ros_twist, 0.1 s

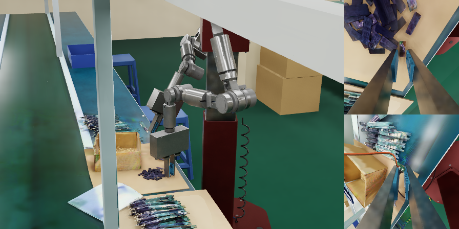R 264 -15 62, 43 22 -87, -70 -53 -48, 8. L 182 307 20, 0 0 -100, -78 -63 0, 14. Base. Camera 131 1939 845, 2 -94 -34, -100 -3 0

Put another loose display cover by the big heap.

right_twist: {linear: {x: 0.000, y: 0.000, z: 0.000}, angular: {x: 0.00, y: 0.00, z: 0.00}}
right_gripper: {position: 0.002}
left_twist: {linear: {x: 0.009, y: -0.015, z: 0.027}, angular: {x: -0.05, y: -0.03, z: 0.00}}
left_gripper: {position: 0.015}
cmd_vel: {linear: {x: 0.000, y: 0.000}, angular: {z: 0.00}}
